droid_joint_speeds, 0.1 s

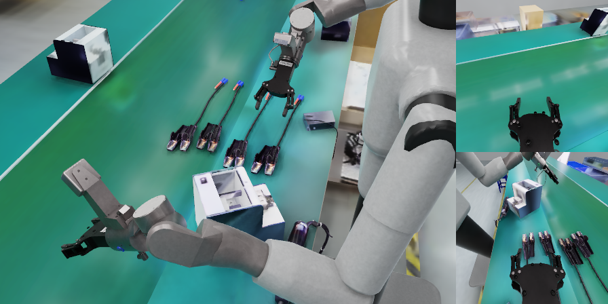R joints 52 88 -79 -113 48 -3 47, 312 -179 128, 11 81 -57, 99 -14 0, 69. L joints -14 20 -11 -96 8 52 -41, 575 338 114, 79 -22 -57, -27 -96 0, 70. Camera 136 787 797, 23 -73 -64, -96 -29 0

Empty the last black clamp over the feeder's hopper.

done
